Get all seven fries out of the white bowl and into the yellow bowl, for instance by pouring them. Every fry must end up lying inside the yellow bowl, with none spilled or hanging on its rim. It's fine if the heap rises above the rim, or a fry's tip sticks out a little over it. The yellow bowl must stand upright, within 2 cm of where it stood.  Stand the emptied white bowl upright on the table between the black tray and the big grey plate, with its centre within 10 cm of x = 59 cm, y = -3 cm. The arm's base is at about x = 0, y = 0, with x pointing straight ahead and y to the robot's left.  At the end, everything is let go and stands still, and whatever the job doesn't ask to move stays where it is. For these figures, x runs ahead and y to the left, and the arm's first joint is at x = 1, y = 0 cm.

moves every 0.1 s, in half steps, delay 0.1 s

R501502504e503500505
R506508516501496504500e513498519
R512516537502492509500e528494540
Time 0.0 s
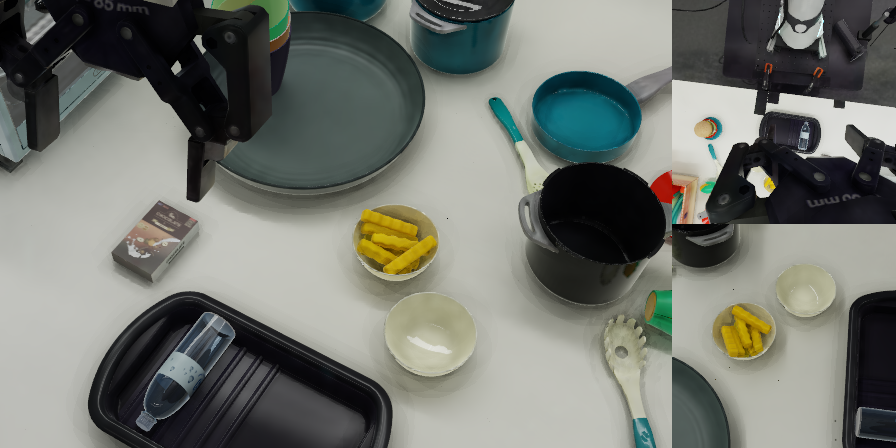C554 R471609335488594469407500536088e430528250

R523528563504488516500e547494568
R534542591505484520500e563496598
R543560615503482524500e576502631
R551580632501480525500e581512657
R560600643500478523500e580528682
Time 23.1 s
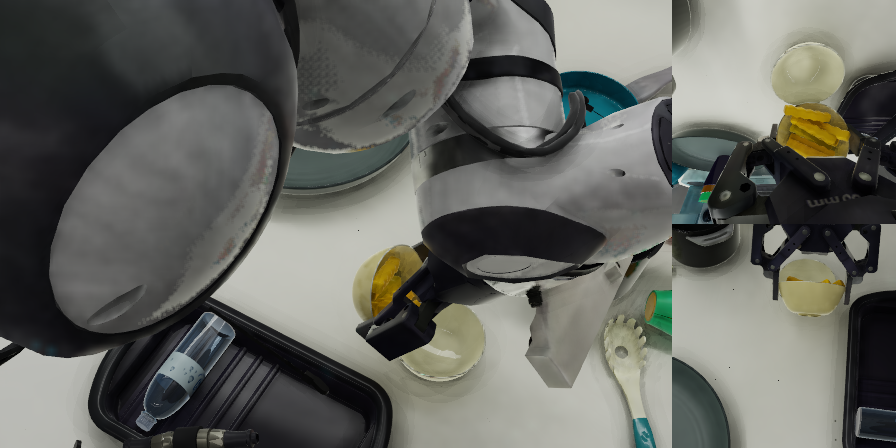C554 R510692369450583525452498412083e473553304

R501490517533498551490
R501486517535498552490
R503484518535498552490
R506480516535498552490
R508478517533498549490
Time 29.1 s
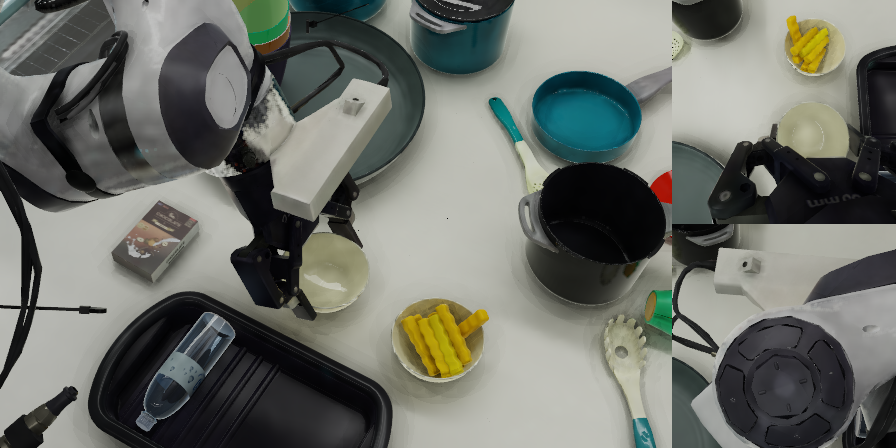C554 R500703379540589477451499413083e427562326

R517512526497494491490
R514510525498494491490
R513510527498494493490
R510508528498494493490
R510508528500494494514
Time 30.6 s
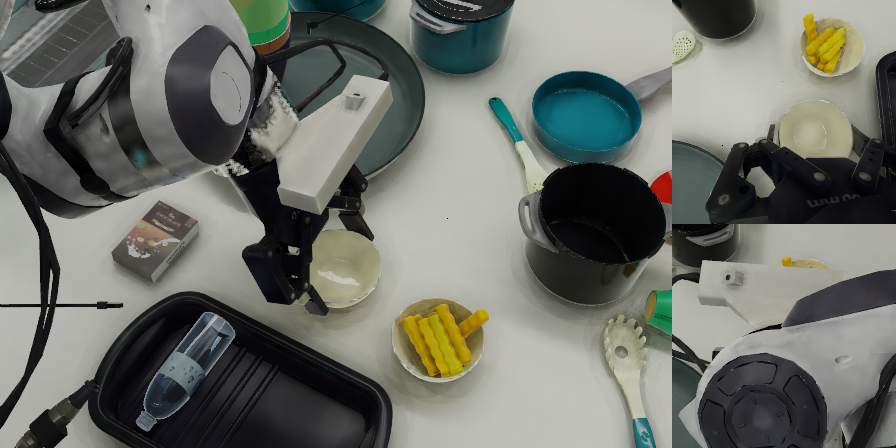C554 R503706382544586477453500412088e426567329

R497496497
R497496497
R497496497
R497496497
R497496497
R497496497
R497496497
R497496497
R497496497
R497496497
R499496498
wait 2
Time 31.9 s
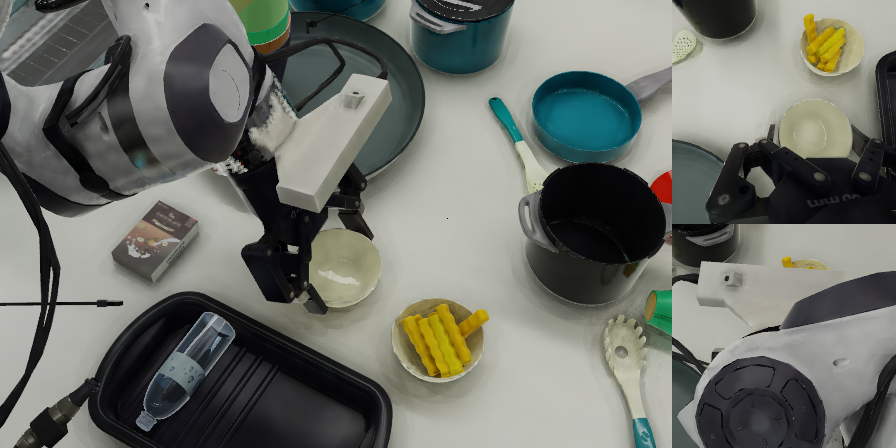C554 R503706382544586476453500412088e426567329

hold
hold
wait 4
R497486503
R494470505
R485440508
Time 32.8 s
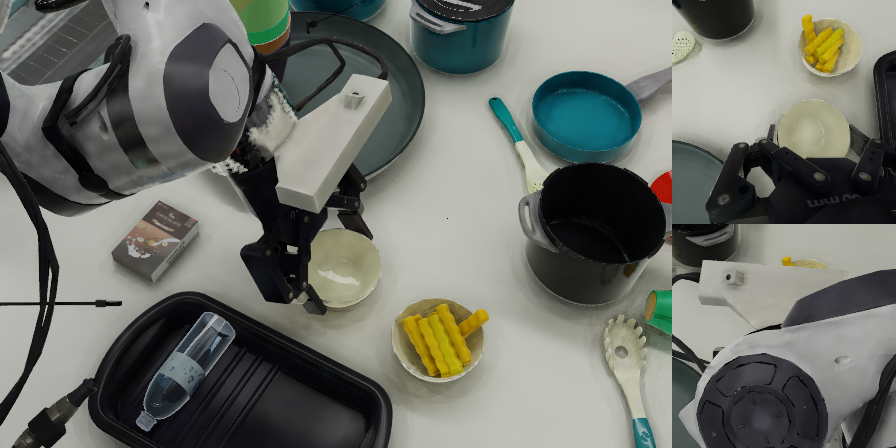C554 R503706382544587476453500412088e426567329

R476412512
R464390515
R458378517
R466410509
R479448502
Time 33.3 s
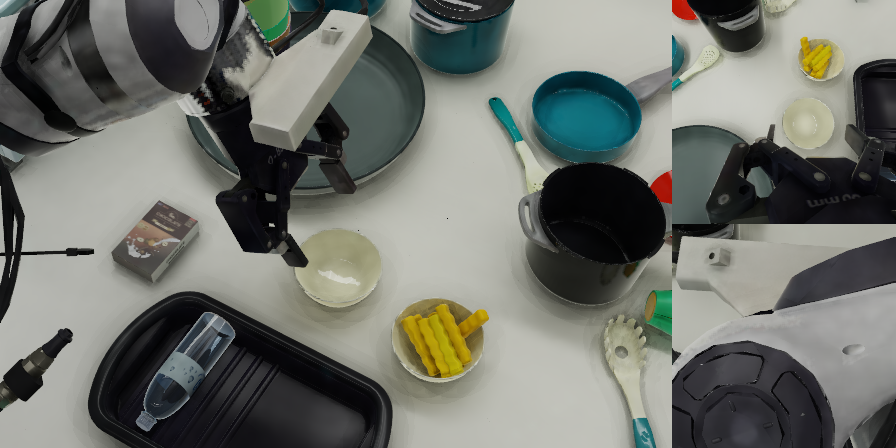C554 R498689386545586477453500412088e423558322

R493482494
R504500493
R506504495
R506502500
R505500504
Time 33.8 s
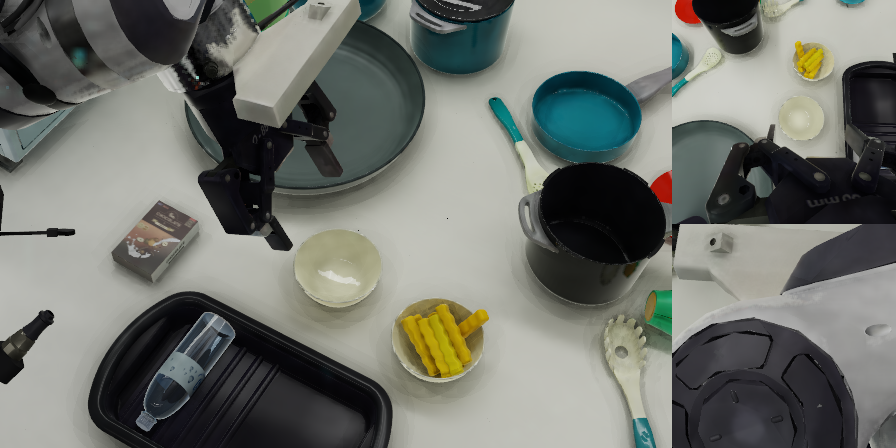C554 R495685385543587476453499412088e423554318

R505500504
R503500505
R503502505
R503502505
R503502503
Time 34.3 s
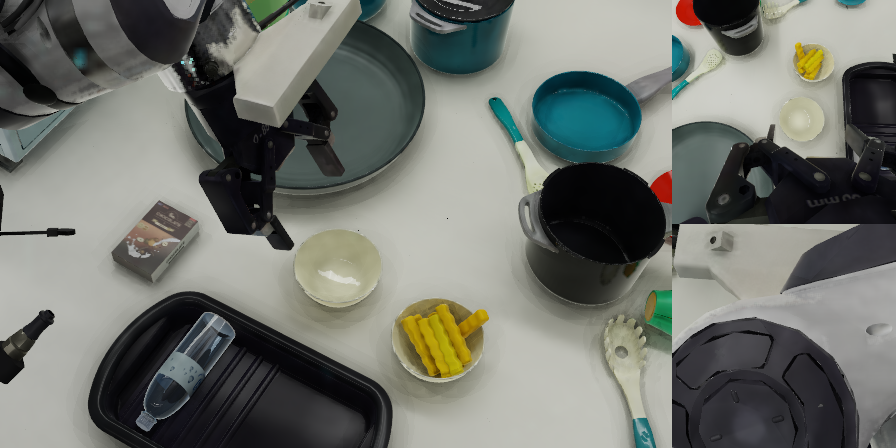C554 R496684385544587476453500412088e423554318

R503502503
R503500505
R503500505
R501500504
R501500504
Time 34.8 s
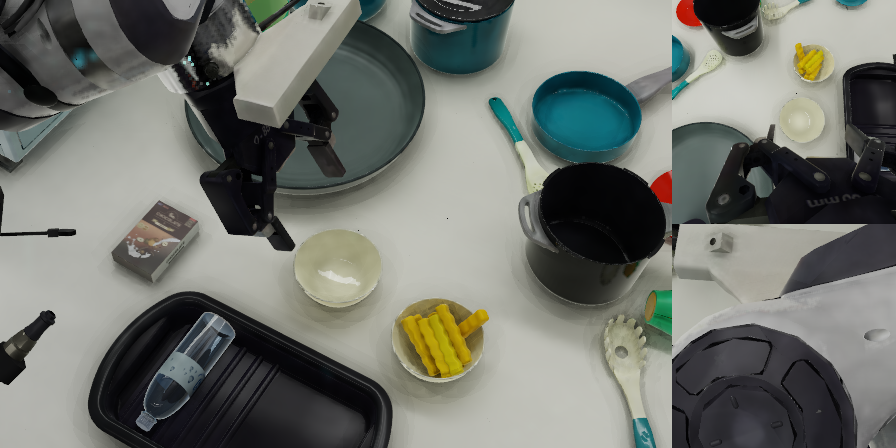C554 R496685385544586476453500412088e423554319

hold
hold
hold
hold
hold
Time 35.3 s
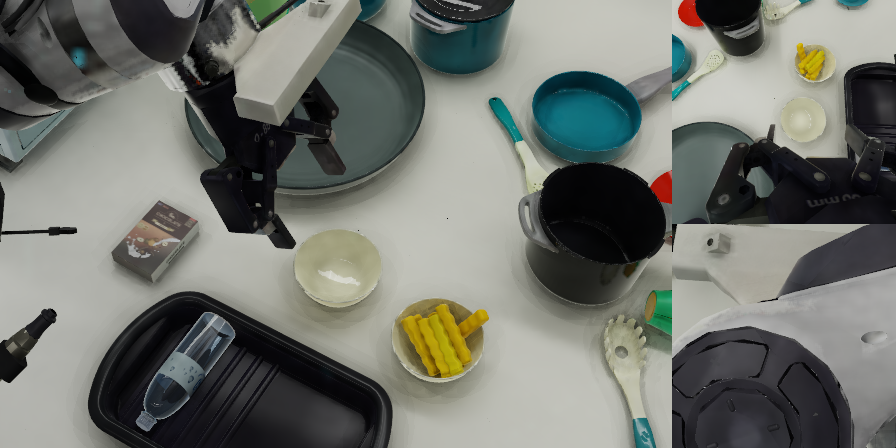C554 R496685386545586476453500412088e423554319

hold
hold
hold
hold
hold
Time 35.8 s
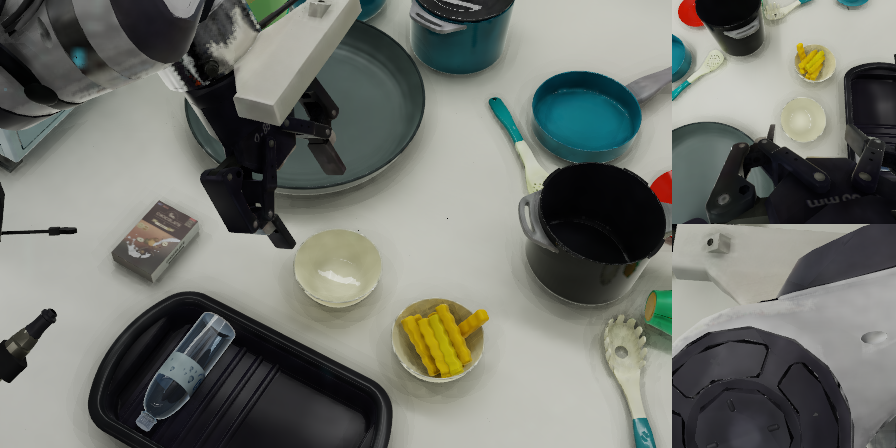C554 R496685386545586476453500412088e423554319

hold
hold
hold
hold
hold
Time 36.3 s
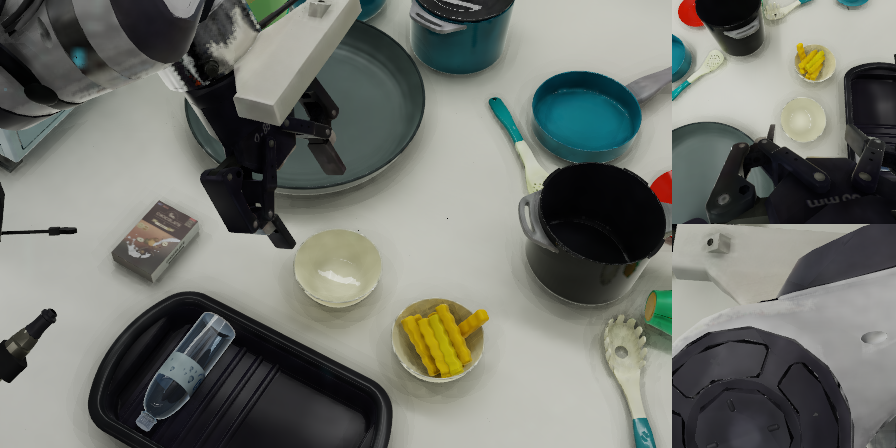C554 R496685386545586476453500412088e423554319

done
